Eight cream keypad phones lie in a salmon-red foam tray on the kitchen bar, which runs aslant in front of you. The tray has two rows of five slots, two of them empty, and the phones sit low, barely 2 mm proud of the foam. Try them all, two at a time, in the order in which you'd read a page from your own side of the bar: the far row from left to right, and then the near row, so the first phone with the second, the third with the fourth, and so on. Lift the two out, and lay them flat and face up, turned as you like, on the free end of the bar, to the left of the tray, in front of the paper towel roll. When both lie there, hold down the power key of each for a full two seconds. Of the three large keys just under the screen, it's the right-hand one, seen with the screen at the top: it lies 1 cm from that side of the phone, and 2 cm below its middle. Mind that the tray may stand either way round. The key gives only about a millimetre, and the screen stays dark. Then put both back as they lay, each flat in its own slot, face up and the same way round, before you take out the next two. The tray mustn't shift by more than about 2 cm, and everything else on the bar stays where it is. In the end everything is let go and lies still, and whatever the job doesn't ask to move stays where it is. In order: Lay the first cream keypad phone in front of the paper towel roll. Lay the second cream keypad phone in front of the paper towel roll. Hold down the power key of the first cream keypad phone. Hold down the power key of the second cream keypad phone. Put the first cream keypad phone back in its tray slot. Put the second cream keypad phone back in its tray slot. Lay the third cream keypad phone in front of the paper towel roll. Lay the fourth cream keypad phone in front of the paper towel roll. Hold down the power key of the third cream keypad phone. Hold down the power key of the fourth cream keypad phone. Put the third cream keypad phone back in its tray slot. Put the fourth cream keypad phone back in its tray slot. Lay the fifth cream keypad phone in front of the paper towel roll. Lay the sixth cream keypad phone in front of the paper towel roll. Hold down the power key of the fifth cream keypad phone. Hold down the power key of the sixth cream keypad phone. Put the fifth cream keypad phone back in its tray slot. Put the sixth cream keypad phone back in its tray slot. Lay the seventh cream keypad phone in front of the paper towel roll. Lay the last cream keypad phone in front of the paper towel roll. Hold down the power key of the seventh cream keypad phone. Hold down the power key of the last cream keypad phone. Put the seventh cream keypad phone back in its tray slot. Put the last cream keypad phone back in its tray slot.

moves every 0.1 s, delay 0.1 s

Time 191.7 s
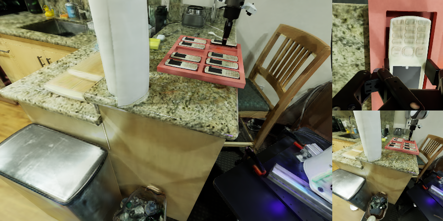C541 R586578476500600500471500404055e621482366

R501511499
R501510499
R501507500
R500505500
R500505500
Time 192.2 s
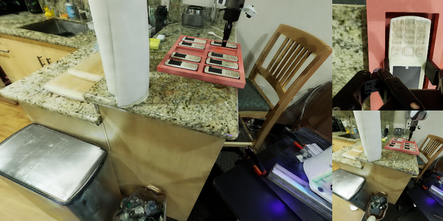C541 R586580476501600500471500404055e621482366

R500505500
R500505500
R500505500
R500505500
R500505500
R501502499500501500514
R501500499500501500512
R501491499500501500533
R501483499500501500527
R501466499500501500518
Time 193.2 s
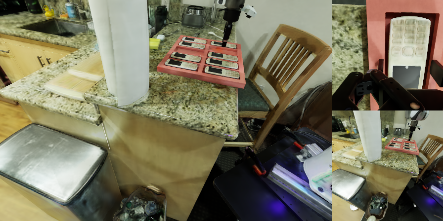C541 R586581476500600500471500404074e621482366

R500450498500501500509
R501445496
R502447494
R503459493
R503470494
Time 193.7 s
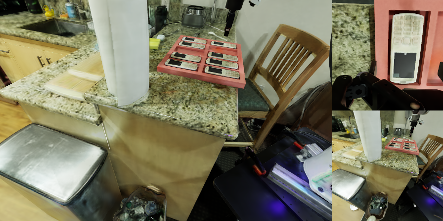C541 R586567477499600502471502404088e622479364

R503480494497501499500
R503485495497501499500
R503488495
R503490496
R503491496
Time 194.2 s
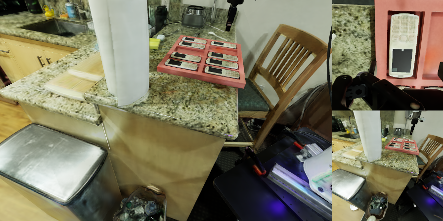C541 R586563477499600502471501404088e622478363

R503492496
R503492496
R503492497
R502495498
R501497499
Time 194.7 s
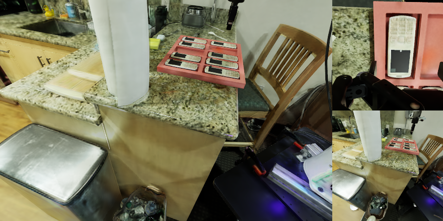C541 R587561476500600500471500404088e622478363

hold
hold
hold
hold
hold
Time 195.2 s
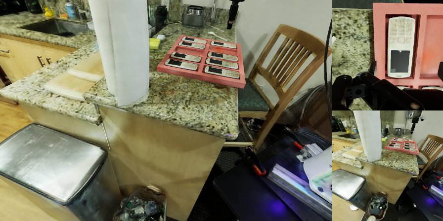C541 R587560476500600500470500405088e622478363

hold
hold
hold
hold
hold
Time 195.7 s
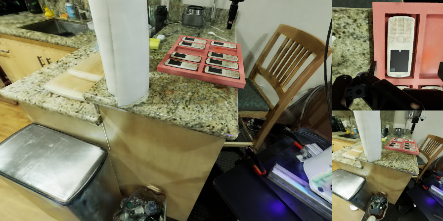C541 R586560476500600499470499405088e622478363

hold
hold
hold
hold
hold
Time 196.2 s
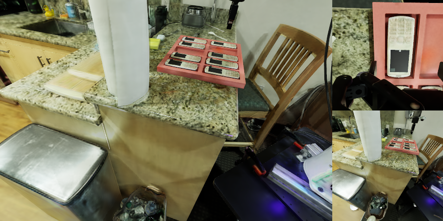C541 R587560476500600499470499405088e622478363

done
